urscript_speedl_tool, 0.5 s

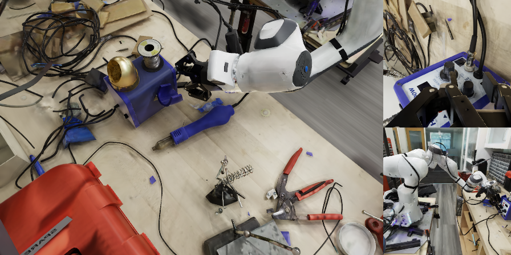R -48 592 456, -77 53 35, 37 82 -44, 39. Camera 653, -1 89 46, 100 1 0

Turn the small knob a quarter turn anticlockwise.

speedl(in_tool([0.012, 0.000, -0.043, -0.01, 0.00, 0.01]), a=5)
rq_move(134)
